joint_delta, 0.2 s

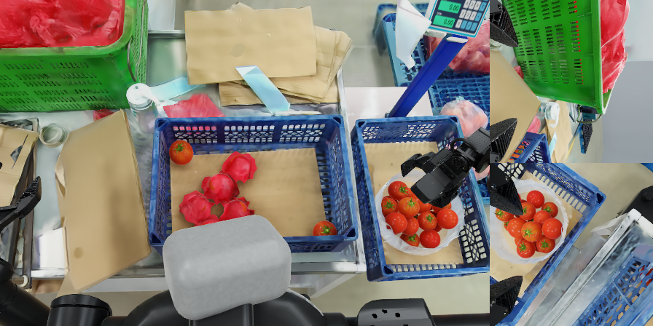R joints -76 -89 83 -92 4 -35 74, 364 -477 359, 2 9 -100, 79 61 7, 82. L joints 0 10 60 -137 -10 57 -88, 377 455 509, 90 -34 -26, -35 -94 1, 92. Camera 12 -26 1397, 38 -1 -92, -2 -100 1

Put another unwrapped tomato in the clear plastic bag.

R480488480413473561526501
